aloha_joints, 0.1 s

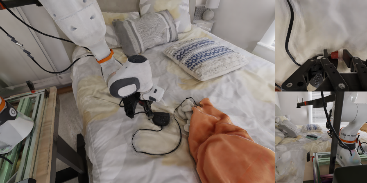R joints -6 41 -3 -121 -10 171 9, 589 -84 17, 15 -8 -99, 12 99 -6, 38. Camera 398 -432 590, 25 66 -71, 93 -36 -1
[-0.097, 0.722, -0.049, -2.106, -0.175, 2.983, 0.153, 0.43]

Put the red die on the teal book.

[-0.095, 0.762, -0.053, -2.079, -0.185, 3.015, 0.139, 0.43]
